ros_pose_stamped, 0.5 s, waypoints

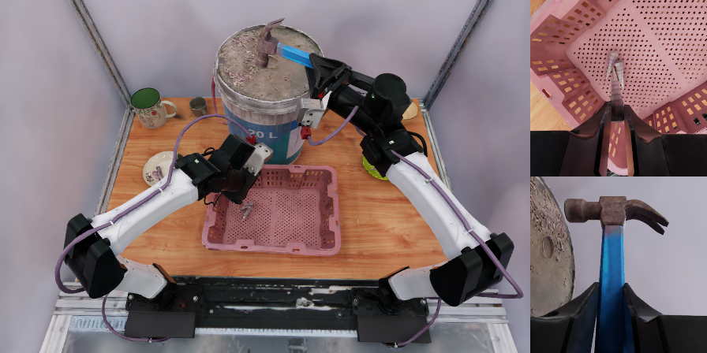R 390 -71 485, 61 78 13, -1 -16 99, 25. L 244 91 179, 42 -31 -85, -65 -76 -4, 14. Camera -175 5 968, 51 3 -86, 2 -100 -2
right_pose: {position: {x: 0.3902, y: -0.0705, z: 0.4852}, orientation: {x: 0.243, y: 0.612, z: 0.722, w: 0.213}}
right_gripper: {position: 0.0247}
left_pose: {position: {x: 0.2444, y: 0.0905, z: 0.1789}, orientation: {x: 0.901, y: -0.338, z: 0.262, w: 0.076}}
left_gripper: {position: 0.0142}

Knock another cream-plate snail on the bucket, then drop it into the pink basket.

right_pose: {position: {x: 0.3902, y: -0.0705, z: 0.4852}, orientation: {x: 0.243, y: 0.613, z: 0.721, w: 0.213}}
right_gripper: {position: 0.0000}
left_pose: {position: {x: 0.2708, y: 0.0741, z: 0.1654}, orientation: {x: 0.890, y: -0.264, z: 0.357, w: 0.104}}
left_gripper: {position: 0.0317}
